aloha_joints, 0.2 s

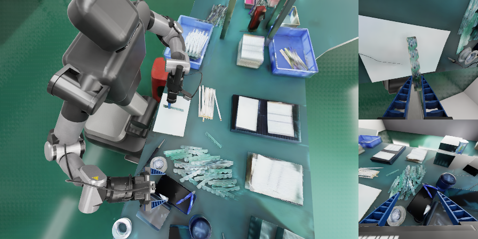R joints 19 -37 -44 -118 96 -70 49, 335 -415 254, 75 30 -59, 39 -92 2, 101. L joints -28 40 -48 -126 54 83 10, 202 36 101, -6 -36 -93, 22 -92 34, 22. Camera 404 -400 1038, -11 36 -93, 95 30 0
[-0.492, 0.706, -0.837, -2.198, 0.942, 1.449, 0.167, 0.22, 0.324, -0.654, -0.776, -2.066, 1.681, -1.220, 0.860, 1.00]

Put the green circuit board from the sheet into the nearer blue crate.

[-0.317, 0.890, -0.619, -2.313, 1.064, 1.406, 0.176, 0.00, 0.324, -0.654, -0.776, -2.066, 1.681, -1.220, 0.860, 1.00]
